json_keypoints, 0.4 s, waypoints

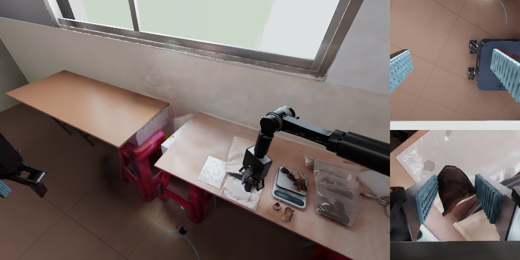R 550 -233 49, 0 -1 -100, 86 50 0, 44. L 364 445 315, -3 1 -100, 1 -100 -1, 84. Base. Camera 107 4 764, 75 -1 -66, -1 -100 0
{"right": {"points": [549.6, -232.8, 168.5, 521.9, -249.5, 48.6, 577.3, -217.3, 48.4]}, "left": {"points": [366.9, 443.3, 434.8, 364.0, 392.6, 314.1, 363.2, 497.0, 315.5]}, "base": [0.0, 0.0, 0.000]}

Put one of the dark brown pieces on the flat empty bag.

{"right": {"points": [549.6, -232.8, 145.6, 521.9, -249.6, 25.6, 577.5, -217.2, 25.5]}, "left": {"points": [366.8, 443.4, 434.8, 363.8, 392.7, 314.2, 363.1, 497.1, 315.6]}}
